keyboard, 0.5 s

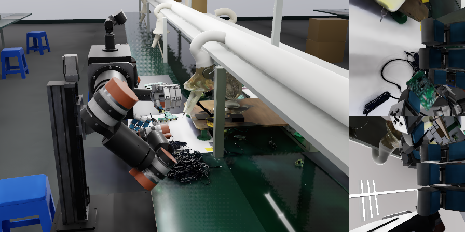R -110 686 1842, 45 -74 51, 68 -8 -73, 0, tips -98 -74 130, -84 -88 118, -50 -87 91, -26 -102 86. L -55 686 1966, 3 94 -33, 66 -27 -70, 9, tips -98 70 133, -96 111 133, -52 94 101, -26 107 91. Camera 838, 0 34 94, 100 0 0

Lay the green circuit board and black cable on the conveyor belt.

R> d2 r11 w5 i4 l6 L> d4 r3 s9 k3 q1 l1 x2 ring 0 0 1
